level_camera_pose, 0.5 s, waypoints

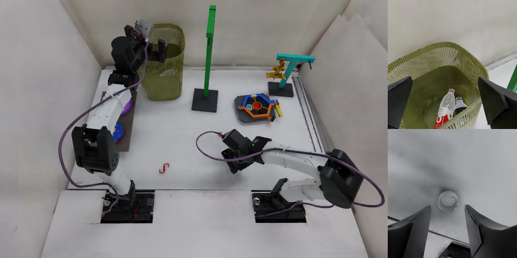R 187 905 334, -15 95 26, 87 0 49, 49. L -145 557 711, 41 -8 91, 91 13 -40, 90. Camera 943, 0 87 50, 100 0 0
R547726333485595526587500549049 L464639428541492591591513460090

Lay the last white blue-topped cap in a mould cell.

R547730334485596526587500549049
